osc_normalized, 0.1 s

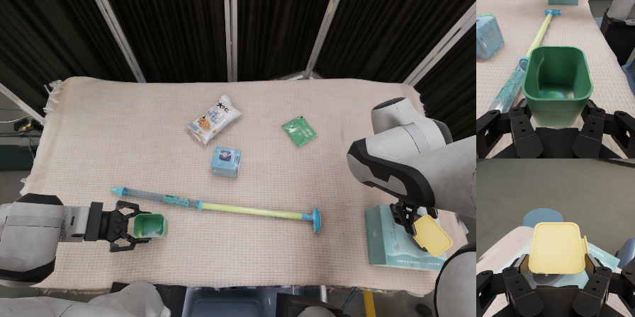R 309 -464 161, -63 -51 -59, -64 77 3, 69. L 215 259 66, 13 -83 -54, -99 -15 -2, 56. Camera 146 -15 848, 37 5 -93, 13 -99 0

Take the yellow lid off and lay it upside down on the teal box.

[0.001, 0.000, -0.036, 0.000, 0.000, 0.000, 0.33, 0.000, -0.001, -0.030, -0.002, -0.002, -0.003, 0.62]
